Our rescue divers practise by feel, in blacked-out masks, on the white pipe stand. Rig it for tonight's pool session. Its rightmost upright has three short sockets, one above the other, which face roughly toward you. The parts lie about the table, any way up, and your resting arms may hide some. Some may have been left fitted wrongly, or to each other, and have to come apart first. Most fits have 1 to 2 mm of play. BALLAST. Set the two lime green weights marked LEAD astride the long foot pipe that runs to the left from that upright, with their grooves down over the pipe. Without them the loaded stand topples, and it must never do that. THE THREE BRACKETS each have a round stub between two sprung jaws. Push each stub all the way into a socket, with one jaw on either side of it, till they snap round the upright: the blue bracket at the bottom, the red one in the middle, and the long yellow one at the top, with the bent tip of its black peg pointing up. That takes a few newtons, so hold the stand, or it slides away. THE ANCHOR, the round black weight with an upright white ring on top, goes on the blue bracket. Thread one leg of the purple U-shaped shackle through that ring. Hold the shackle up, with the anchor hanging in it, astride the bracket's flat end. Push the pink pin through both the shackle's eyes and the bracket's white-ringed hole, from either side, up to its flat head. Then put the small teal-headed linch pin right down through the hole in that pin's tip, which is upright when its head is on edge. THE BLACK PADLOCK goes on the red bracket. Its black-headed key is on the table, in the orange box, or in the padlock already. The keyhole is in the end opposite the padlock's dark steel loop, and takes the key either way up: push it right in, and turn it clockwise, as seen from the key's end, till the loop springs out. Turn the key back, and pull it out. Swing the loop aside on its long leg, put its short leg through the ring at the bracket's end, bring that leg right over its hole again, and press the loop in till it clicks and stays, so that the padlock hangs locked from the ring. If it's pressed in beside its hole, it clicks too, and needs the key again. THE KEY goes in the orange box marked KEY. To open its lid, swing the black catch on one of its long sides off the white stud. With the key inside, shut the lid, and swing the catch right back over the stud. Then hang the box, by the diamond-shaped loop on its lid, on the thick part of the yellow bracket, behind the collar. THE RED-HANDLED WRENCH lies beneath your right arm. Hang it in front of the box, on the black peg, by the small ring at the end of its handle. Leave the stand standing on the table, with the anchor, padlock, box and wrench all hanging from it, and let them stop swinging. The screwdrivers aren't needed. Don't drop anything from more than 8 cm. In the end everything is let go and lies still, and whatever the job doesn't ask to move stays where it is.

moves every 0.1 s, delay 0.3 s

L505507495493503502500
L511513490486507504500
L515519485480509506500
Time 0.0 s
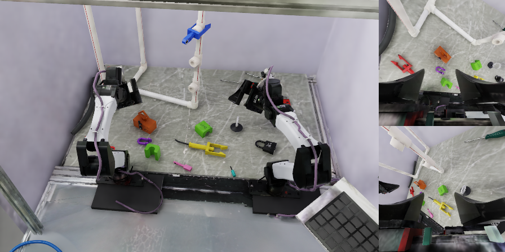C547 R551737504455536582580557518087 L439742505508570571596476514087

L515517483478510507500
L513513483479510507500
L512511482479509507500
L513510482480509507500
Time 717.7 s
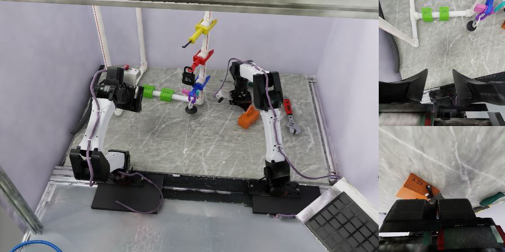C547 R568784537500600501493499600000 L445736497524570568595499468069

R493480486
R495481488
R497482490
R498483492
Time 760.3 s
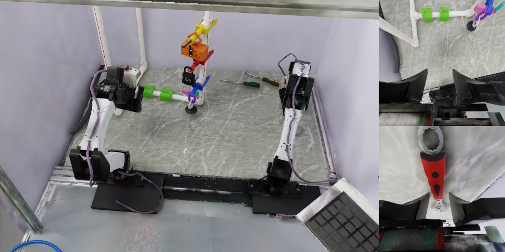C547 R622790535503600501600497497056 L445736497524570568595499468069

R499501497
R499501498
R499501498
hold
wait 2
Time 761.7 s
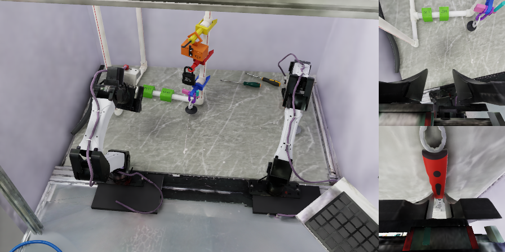C547 R622790535502600501600498497028 L445736497524570568595499468069

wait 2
R500484499
R500467499
R494452506503499499490
R487441513507497497490
R476445520512496495490
R463447525515494494490
R454441531520493493490
R453434535524494493490
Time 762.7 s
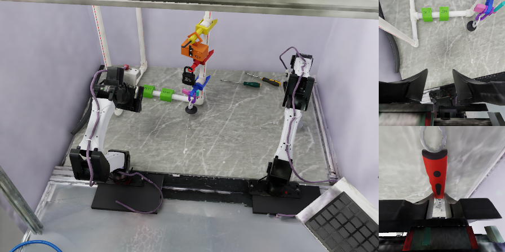C547 R621780538503600505600497498028 L445736497524570568595499468069

R457430535527496493490
R461431534528497494490
R462434531527498495490
R460435529527498496490
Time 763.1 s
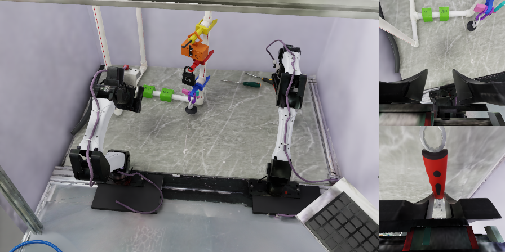C547 R606769546506598518599493507028 L445736497524570568595499468069

R458433527528497497490
R456430525529497498490
R456425522530497500490
R470436519526499500490
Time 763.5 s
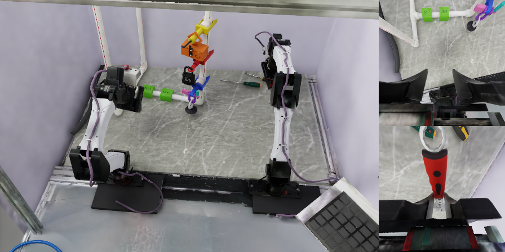C547 R594758552507593535599488511028 L445736497524570568595499468069

R471435518526500501490
R469434516527500501490
R462429515528499502490
R468436513526498502490
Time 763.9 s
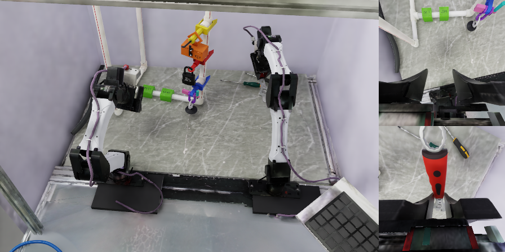C547 R582746555505587550598487514028 L445736497524570568595499468069

R465428512528498504490
R466424510529498505490
R475433510526500505490
R469428507527499506490
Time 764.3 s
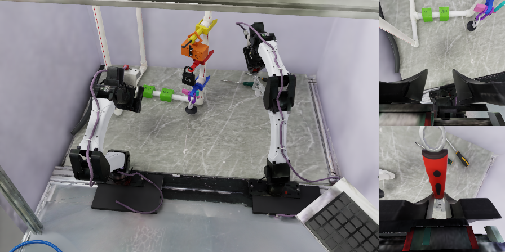C547 R572738556502581559598486516028 L445736497524570568595499468069

R465424505529498507490
R473432506526499506490
R469425502528498508490
R467419500529498510490
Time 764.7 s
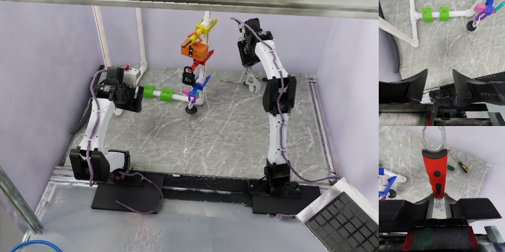C547 R565728555498574568597486518028 L445736497524570568595499468069

R475428502526500509490
R470421498528499510490
R468416494529498511490
R476425497527499510490
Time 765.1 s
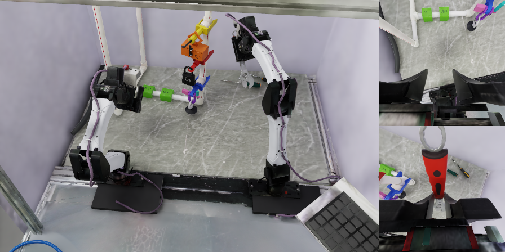C547 R556719553492566575597488520028 L445736497524570568595499468069

R473418492528498512490
R482429496525500511490
R478423492526499513490
R474417486528498514490
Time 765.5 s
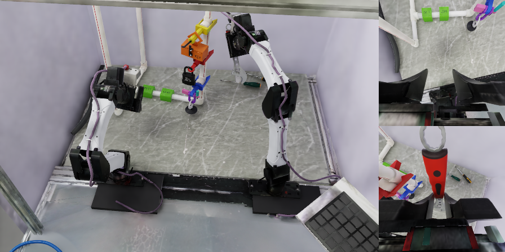C547 R548710550487558581597490523028 L445736497524570568595499468069

R478424489526498513490
R476416484528498515490
R485425490525499514490
R490436496522501512490
